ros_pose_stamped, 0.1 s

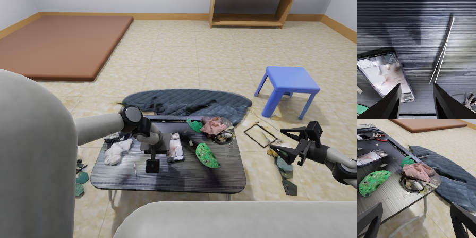R 442 -291 165, 67 69 -28, 74 -66 15, 79. L 459 139 68, 22 -2 -98, 3 100 -2, 37. Base. Camera 61 59 656, 70 0 -71, 0 -100 0
right_pose: {position: {x: 0.4418, y: -0.2911, z: 0.1645}, orientation: {x: -0.711, y: -0.366, z: -0.570, w: 0.189}}
right_gripper: {position: 0.0791}
left_pose: {position: {x: 0.4590, y: 0.1393, z: 0.0680}, orientation: {x: 0.012, y: 0.994, z: -0.011, w: 0.111}}
left_gripper: {position: 0.0371}
base: {forward: 0.0000, left: 0.0000, turn_left: 0.000}

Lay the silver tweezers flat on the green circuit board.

right_pose: {position: {x: 0.4420, y: -0.2912, z: 0.1648}, orientation: {x: -0.710, y: -0.366, z: -0.570, w: 0.190}}
right_gripper: {position: 0.0803}
left_pose: {position: {x: 0.4620, y: 0.1569, z: 0.0625}, orientation: {x: 0.039, y: 0.991, z: -0.011, w: 0.128}}
left_gripper: {position: 0.0384}
